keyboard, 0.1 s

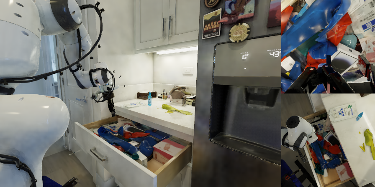R -186 281 898, 19 98 11, -17 -8 98, 50. Camera 293, 0 16 99, 100 0 0

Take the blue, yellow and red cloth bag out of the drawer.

> a7 f6 e2
